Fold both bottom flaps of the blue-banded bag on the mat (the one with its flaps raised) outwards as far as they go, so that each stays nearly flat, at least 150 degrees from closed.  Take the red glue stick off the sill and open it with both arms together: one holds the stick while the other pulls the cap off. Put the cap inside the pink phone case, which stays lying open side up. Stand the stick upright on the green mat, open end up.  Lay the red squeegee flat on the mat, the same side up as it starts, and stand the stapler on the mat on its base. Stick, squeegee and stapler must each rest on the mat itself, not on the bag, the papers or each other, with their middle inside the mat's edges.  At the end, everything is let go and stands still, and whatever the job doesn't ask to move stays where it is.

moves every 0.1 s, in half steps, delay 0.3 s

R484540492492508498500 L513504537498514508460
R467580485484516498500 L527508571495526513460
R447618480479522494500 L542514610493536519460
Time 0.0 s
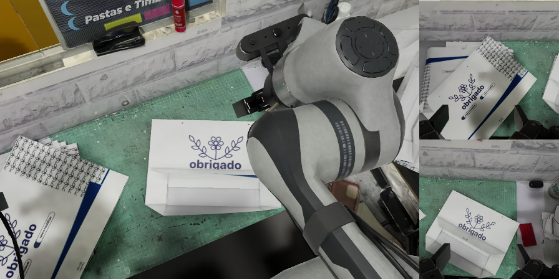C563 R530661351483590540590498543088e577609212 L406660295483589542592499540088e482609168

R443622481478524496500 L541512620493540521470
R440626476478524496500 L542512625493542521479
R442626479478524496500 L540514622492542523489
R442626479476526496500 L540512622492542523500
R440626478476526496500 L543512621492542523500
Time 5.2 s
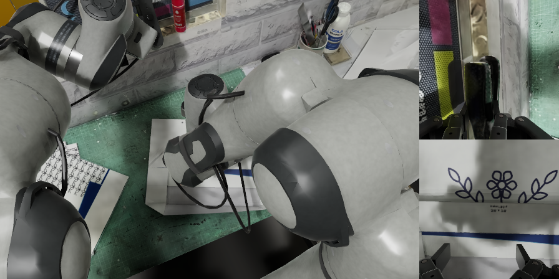C563 R503743347501600494600499499088e542588290 L448687407483586547529550419034e449596264

R496498453491500502500 L485598440497494497490
R497500481 L472632474
R500502494 L471630484
L470618488
L472620487
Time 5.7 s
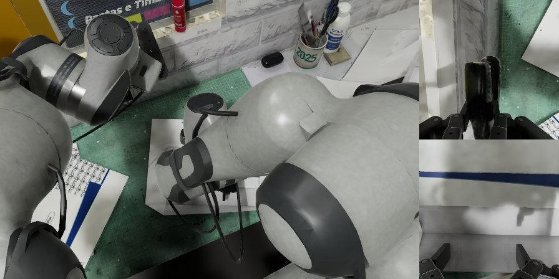C563 R502745328500598480600500499088e542586284 L448700386482590539537543418033e451591256

L474616487
L475606491
L482568497
L487544501
L495514503
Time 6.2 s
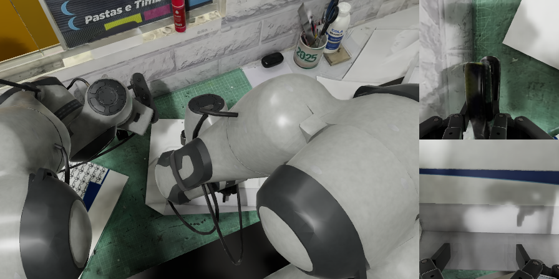C563 R502745328500598479600500499088e542586283 L441733381482590539537543418033e448600270

L499502504
L501496504
hold
hold
hold
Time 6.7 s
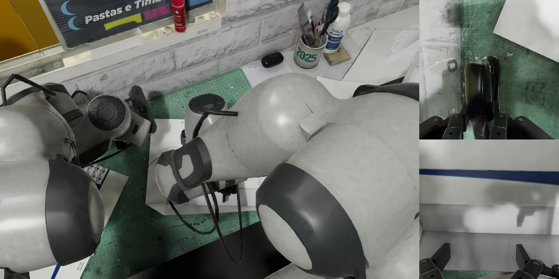C563 R502745328500598479600500499088e541586284 L438741381482590540537544418033e449605276

R498512485 L499516502
R497526470 L500534500
R499534463 L501538502
R500530469 L503524505
R499524479 L499510504
R498522485 L500510500
R500520492 L502510501500500500525
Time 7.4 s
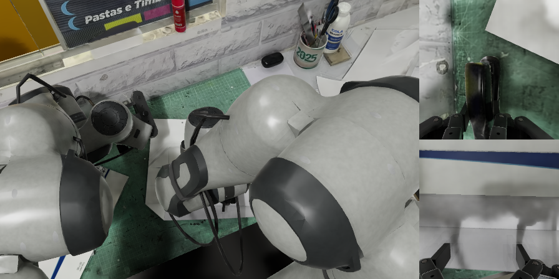C563 R502750322500598479600500500088e540587286 L439747380482590540537544418033e450608279

R500516494 L501506502500500500525
R500510494 L501502502500500500525
R500510494 L500504500500500500517
R516476510 L500470500498500499508
R530442527 L500438500
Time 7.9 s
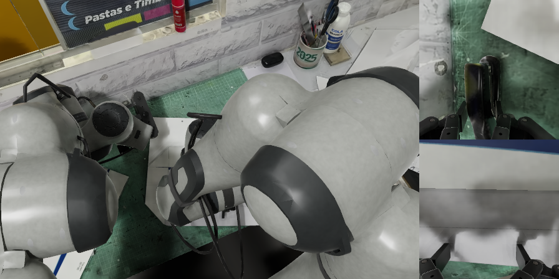C563 R502754320500598480600500499088e538588289 L439748381482590540537544418045e451609280

R561414553500494500494 L510402503505492495500
R576412565502488499494 L526396503513482489500
R596458575504480499495 L550402513521474483500
R605494579508474502500 L557402521524466479500
R614514579508474502500 L556406523526466480500
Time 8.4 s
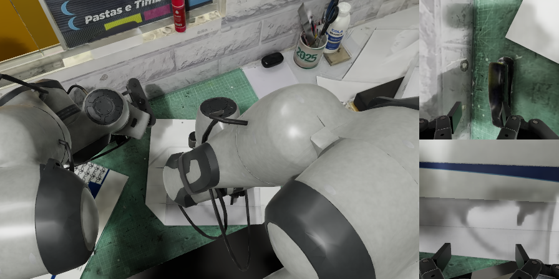C563 R510742328500598481600501502084e544585279 L440733382483589543542546422058e449602272

R611512583510472503500 L552412522524466479500
R607506582510472501500 L549418525524466479500
R607508582510472503500 L552420530524468477500
R609510580510472503500 L556426537525468476500
R607508582510472503500 L558432540524470473500
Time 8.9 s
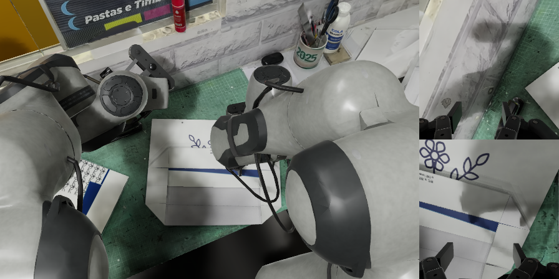C563 R537739349501599488597502526081e551585282 L454708389484580557572549451058e455593260

R598508575508474502500 L556438546524470471500
R589506569508476502500 L558442548523470469500
R564504550506482502500 L561450553523472469500
R541504531504490501500 L561454557523474469500
R513502512 L558458556523474469500
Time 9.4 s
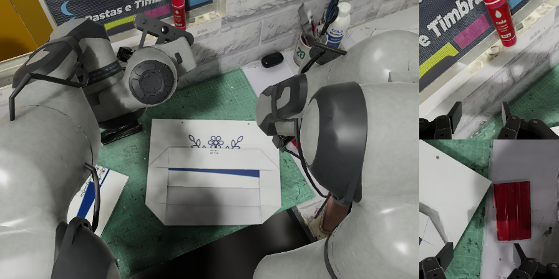C563 R564742369501600498587501550081e556588294 L470688399485570570593534485058e459592257

R505500505 L554458555521474468500
L541470540516482477500
L528480528512488487500
L509494513506494493500
L502498507
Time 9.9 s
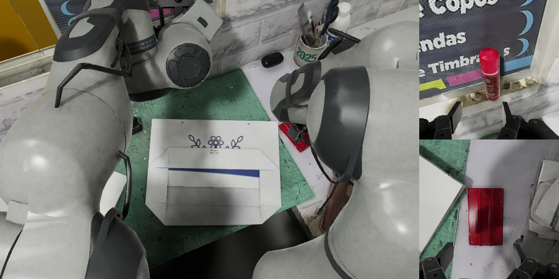C563 R572742375500600500583500555081e559590299 L485676413487560579599505513058e464595261

L498504499
hold
hold
hold
hold
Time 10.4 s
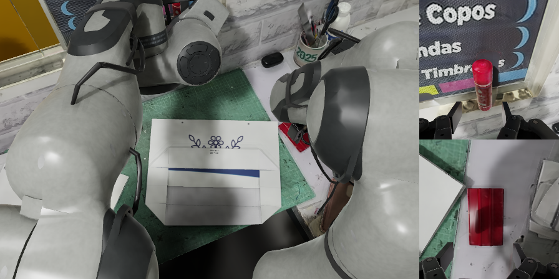C563 R572742375500600500583500555081e559590299 L487674415486557581599500517058e466597264

L496518524
L492534547
L490544562
L494536556
R498532506 L495520542
R499566510 L497518534
R501576513 L499512518498500499460
R501558511 L500502508498500499460
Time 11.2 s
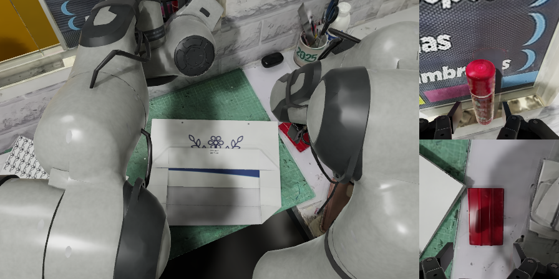C563 R572743375500600500583500555081e559591300 L485682426486557581599500517058e467604273

R500522506 L500496500500500500460
R499514502 L501500498500500500460
R501510502500498500460 L505492487500500500464
R501506504500498500460 L510482476500500500470
R501502504500500500460 L506482431500500500470
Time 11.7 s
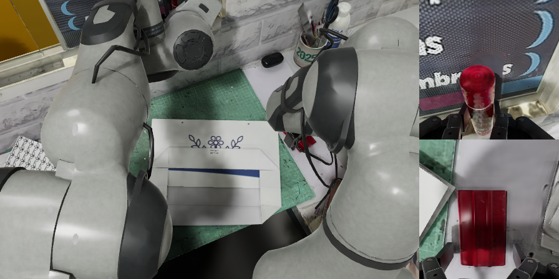C563 R572756376500600500583500555081e560597311 L485684429486557581599500517033e467606276

R500500500500500500460 L500500500500500500470
R500500500500500500460 L500500500
R500500500500500500460 L501502519
R500500500500500500460 L505498483
L499486496
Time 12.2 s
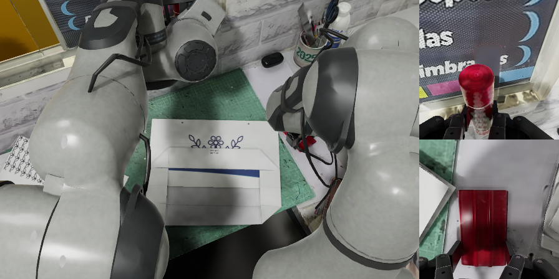C563 R572755377500600500583500556062e560597311 L486681424487557581599500516030e467601270

hold
L499504502
hold
hold
hold
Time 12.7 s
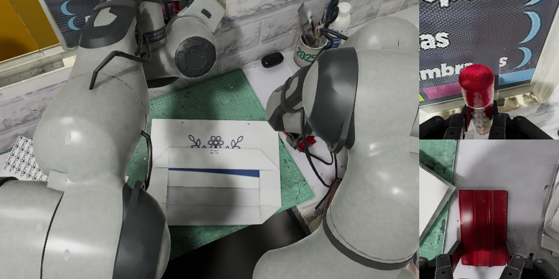C563 R572755377500600500583500556062e560597311 L486682423487558581599500516030e467602272

hold
L496496460
L494492420501500502490
L487516385493514504490
L481546381484528506490
R504472501 L475574405477532502490
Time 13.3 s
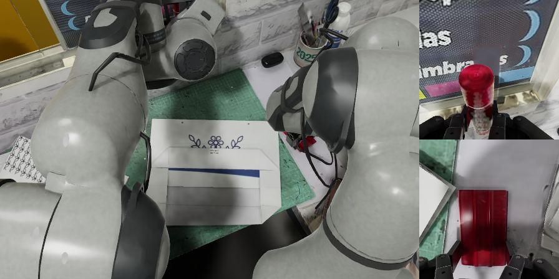C563 R572755377500600500583500556062e560596310 L486681419487557581599500516030e467601270

R510444503 L477566428479532503490
R496424509500510500490 L494544453485524502490
R478430515500518500490 L494538461487518501490
R440470530498532499490 L494528467491516504490
R421496539498544499490 L494528469491514502490
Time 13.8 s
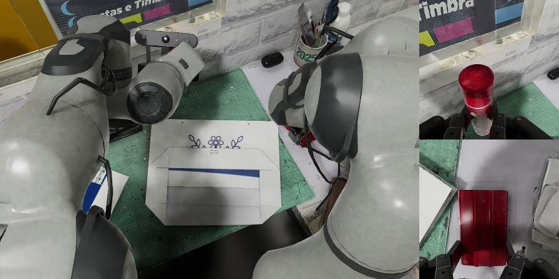C563 R572748378500600500584500554062e559594306 L482694395504569573599504491030e460593260

R412512545500546500490 L495526470489514501490
R414508544500546500490 L497524472489514501490
R417502542500548500490 L492528467489514501490
R412504543498548499490 L493530465489516501490
R410506545499548498490 L496532466489516501490
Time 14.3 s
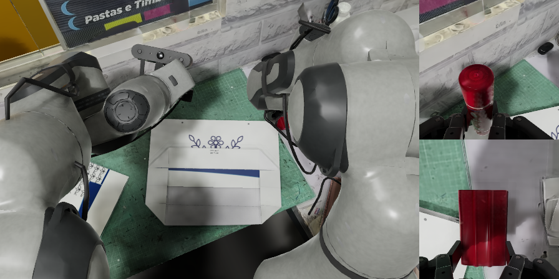C563 R555742386500600500598500522062e554593305 L481702388512575566597505477030e453593260

R411506547501550498490 L496534468489516501490
R413514548500544500490 L495542457487520503490
R416522544500538500490 L492546452485524502490
R439532534498520499490 L491540456487522503490
R461532523 L495532465489518501490
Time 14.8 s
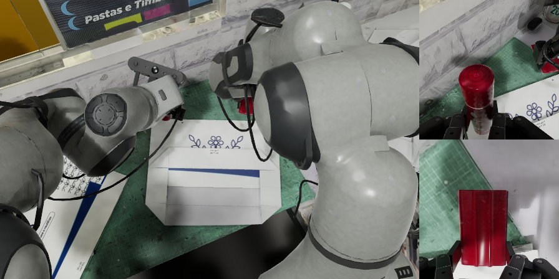C563 R531742398500600500597500477062e545598312 L479710379519581556593504462030e440594259

R491516510 L503516480494508500490
R498504506 L503502495
hold
hold
hold
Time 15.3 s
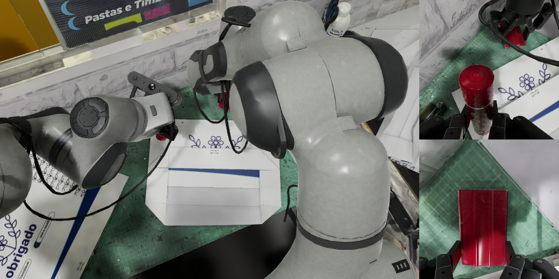C563 R520748404500600499594500465062e539604318 L477718370525585545586501450030e427597258

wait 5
R500518500
R500534500
R499536502
R499524504
R499504504500500500515
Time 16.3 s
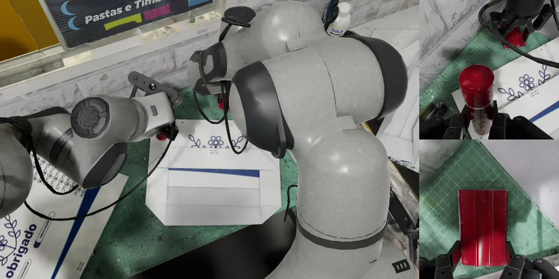C563 R520750403500600499594500465062e539604319 L477718370525585545586501450030e427597258

R501500502500500500515
R502500501500500500515
R500500500500500500510
R500464500
R500428500
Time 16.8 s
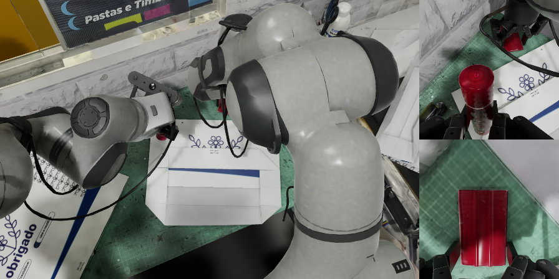C563 R520754404500600500593500464071e538606321 L477718370525585545586501450030e427597258

R484392481494504500500
R468388465489508501500
R445400450484514504500
R435408442481518508500
R429410438479518509478
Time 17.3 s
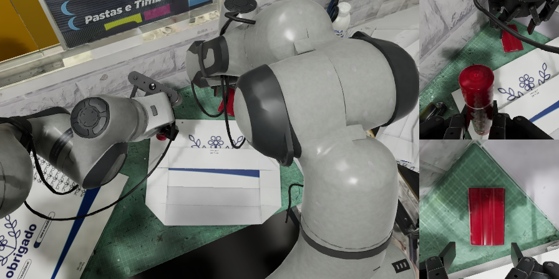C563 R517738402499600498593500462077e540600313 L477718370525585545586501450030e427597258

R429406440480518507478
R430404444478518507481
R427406446478518507490
R428414458477520508500
R432420468477520508500
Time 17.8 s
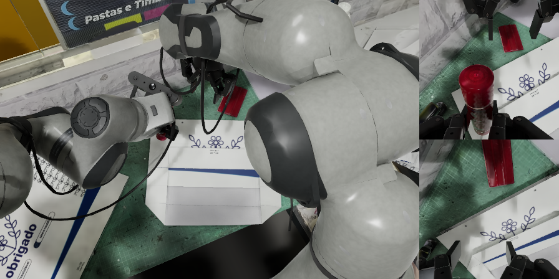C563 R499713387491598481585498448059e541591300 L477718370525585545586501450030e427597258

R451444483484514506500
R467462491489508503500
R485488496496504501500
R496498499
hold
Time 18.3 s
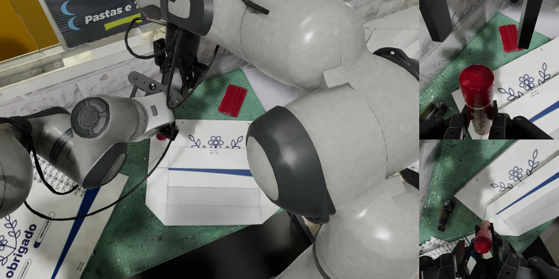C563 R483693378480592467576494436054e541590296 L477718370525585545586501450030e427597258

hold
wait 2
R494518490
R487536480
R484548475
R487544480502500501500
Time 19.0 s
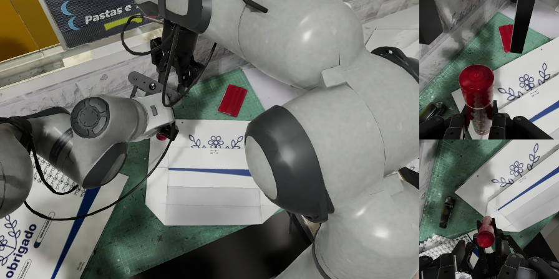C563 R482693378479592466576493435054e541590296 L477718370525585545586501450030e427597258

R491534487
R490530489
R493516494501500502460
R498506499501500502460
R500498500500500500460
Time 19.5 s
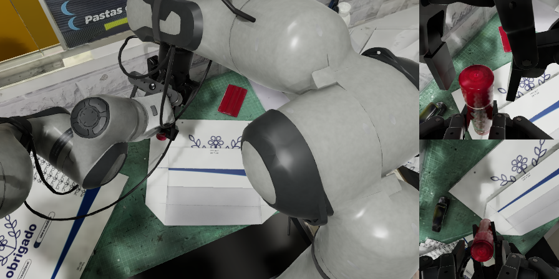C563 R479703373480592467576493435054e540590296 L477718370525585545586501450030e427597258

R501498498498500499460
R501492502498500499467
R503484505500500500469
R506470510500500500469
R509458513500500500470 L499504496
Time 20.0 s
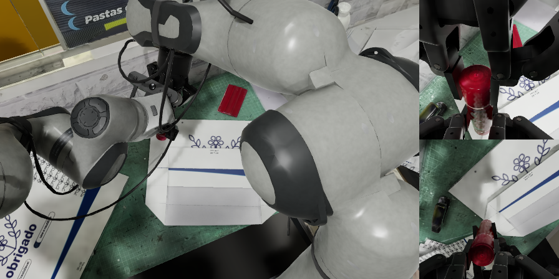C563 R479704372479592467576494435030e540590296 L477718370525585545586501450030e427597258

R511450515 L498508493
R511448515 L495514488
R507480506 L503498503
R500504500
R498506499
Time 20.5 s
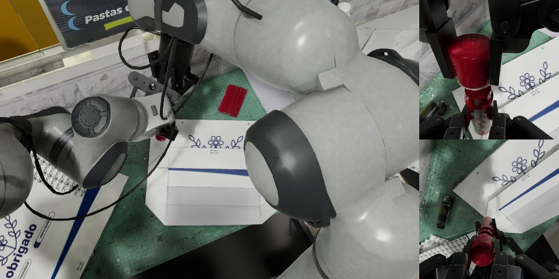C563 R480696375479592467576494435030e541590295 L477718370525586545587501450030e427597258

hold
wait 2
R534514488504486501490
R571528475510470503490
R606540457511458505490 L510512532508506494490
R615540449509450506490 L522522566516512488490
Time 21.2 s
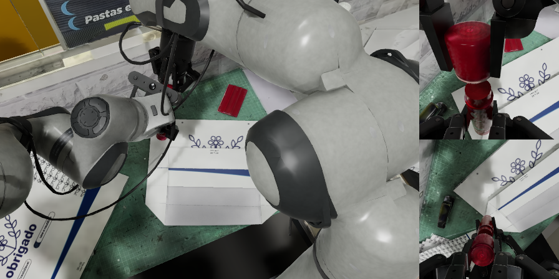C563 R481695375480592467577494437030e542589294 L477718370525585545586501450030e427598259

R616542445504448507490 L532536591522516481490
R615542449502450507490 L529536596523516481490
R616542450500450508490 L528530598525516482490
R615540449498448508490 L530530597525516484490
R616542452500448508490 L528534590523514483490
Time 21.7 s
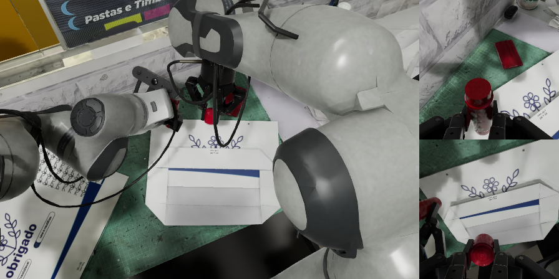C563 R508705364489593466597502474030e548586286 L482723384537577552582499442030e422610271

R618542452501448511490 L526536583521512485490
R618540450503450511490 L517542554513508489490
R618538452503450511490 L505552528507504496490
R614538451506448510490 L500540506
R615540447506448510490 L501526504
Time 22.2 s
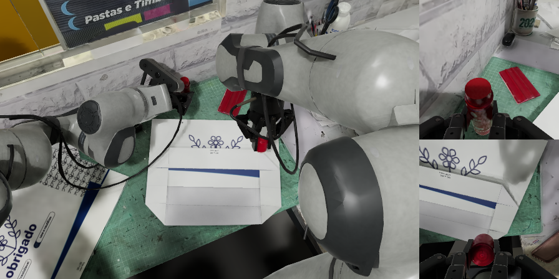C563 R539716351499593463597510523030e554584279 L489734405554559560574501432030e411641286

R617540446505448512490 L499514504
R617540446503446511490 L499510504
R608536452502450507490
R597534455502456507490
R568524468503468505490 L499498502500500500532
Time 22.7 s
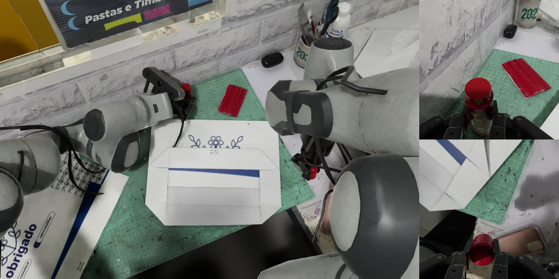C563 R570726338507594468573517566030e560583271 L490744407556558560573501431030e410652288

R549516478501480504490 L499498502500500500532
R519506491500490500490 L498498501500500500532
R505502497 L500498500500500500524
L488484484500500500515
L473470470500500500506
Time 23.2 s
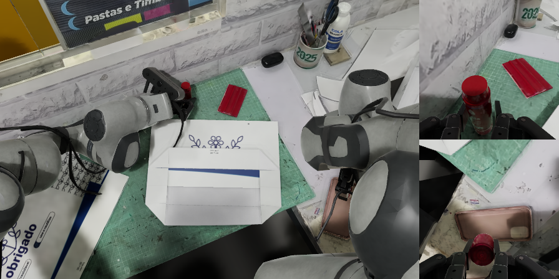C563 R589732329512595472549518585030e563584267 L490744408555558560573502431042e410653288

L458452454500500500526
L453446449498500499526
L460438448498500499523
L459434450498500499514
L469446461500500500505
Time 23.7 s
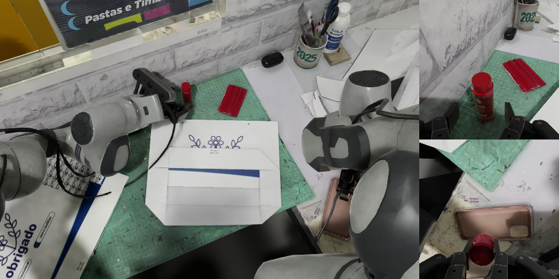C563 R589733329513595473548518586030e563584267 L484737402555557561573502432069e405646283

L479464470
L495488486
L503496497
hold
hold
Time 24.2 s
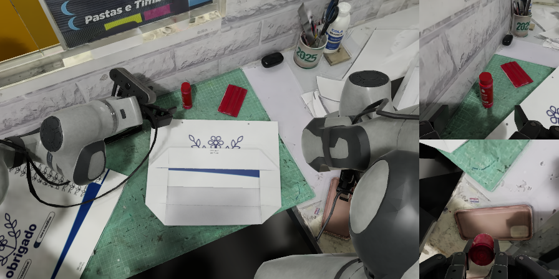C563 R589733329513595472549518586030e563584268 L475724393556557561573502432088e396637271

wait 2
R505518497
R509534496
R512546493
R514544495
R511540497
R511540497
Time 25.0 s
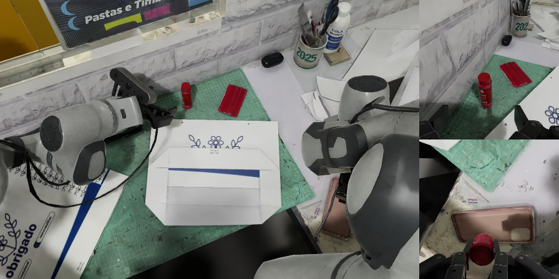C563 R590737328513595472549519585030e563584273 L476724393556557561573502432088e396637271

R506536500
R504532501
R501522502
R501516502
R501506502499500502515
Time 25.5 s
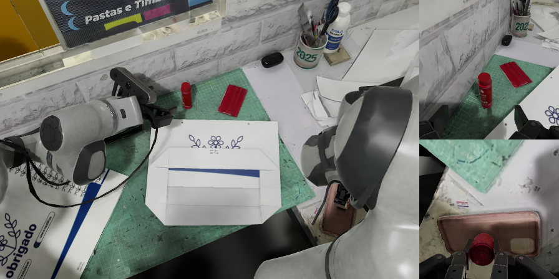C563 R592748327513595472549518585030e563586286 L476724393556557561573502432088e396637271

R500500500499500502515
R500498500500500500515
R500498500500498500509
R497474505
R493450511
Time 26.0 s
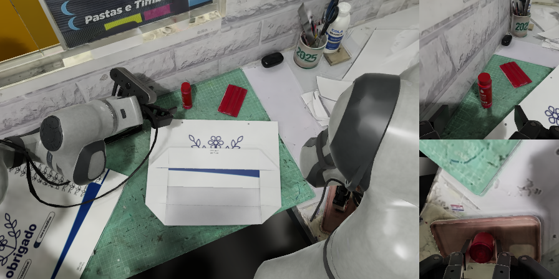C563 R592751328512595472549519585040e563587290 L476724393556557560573502432088e396637271

R484418504500500500540
R477406494500500500540
R476422488498500499540
R480444489498500499531
R491478494498500499522
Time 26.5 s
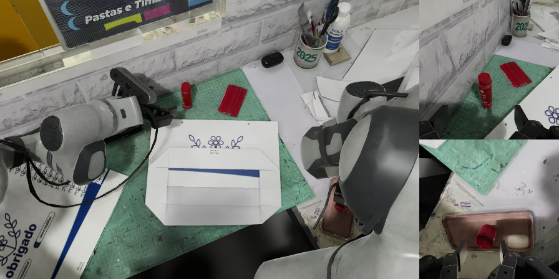C563 R589739329512595473548518586052e563584277 L476724393556557560573502432088e396637271

R496494499500500500513
hold
hold
hold
hold
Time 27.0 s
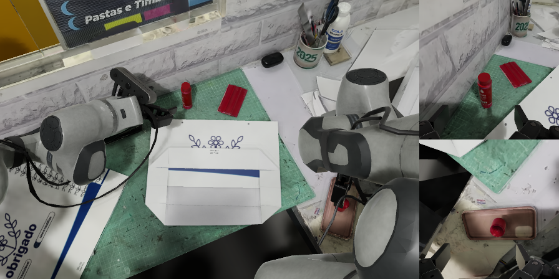C563 R586729328513595472548519586088e563584261 L476724393556557560573502432088e396637271

hold
hold
hold
hold
hold
